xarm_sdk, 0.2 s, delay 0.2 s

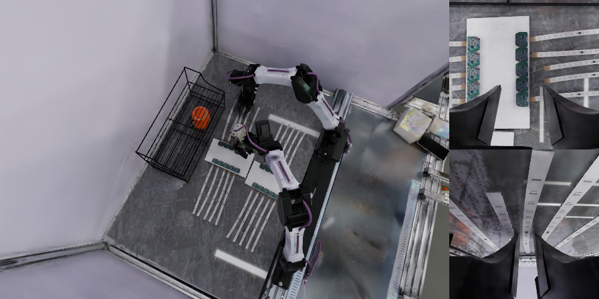R 447 -259 11, -3 25 -97, -99 -11 1, 19. L 391 -68 74, 75 3 -66, 3 -100 -1, 58. Camera 305 291 1142, 12 -28 -95, -91 -42 1
right.set_servo_cartesian([447.5, -258.6, 11.1, 179.5, 14.6, -84.1])
right.set_gripper_position(202)
left.set_servo_cartesian([391.3, -68.2, 74.5, -179.2, -49.0, 1.1])
left.set_gripper_position(611)

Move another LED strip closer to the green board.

right.set_servo_cartesian([446.8, -259.4, 9.9, 179.2, 14.4, -84.1])
right.set_gripper_position(0)
left.set_servo_cartesian([391.2, -68.1, 74.4, -179.1, -49.0, 1.1])
left.set_gripper_position(623)
